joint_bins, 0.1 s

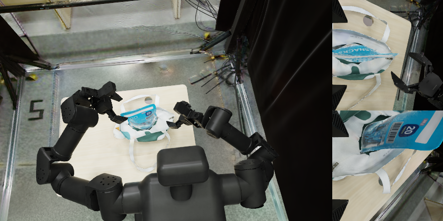R joints -20 -35 34 -130 -37 71 5, 430 -16 130, 43 54 -73, 82 -56 7, 104. L joints -40 59 -23 -123 5 64 -91, 415 212 287, 6 -52 -85, -97 -21 6, 104. Camera -19 38 1340, 36 -2 -93, -10 -99 -2

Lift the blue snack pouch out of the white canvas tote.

127 129 130 131 130 126 129 147 128 126 127 127 128 130 130 146
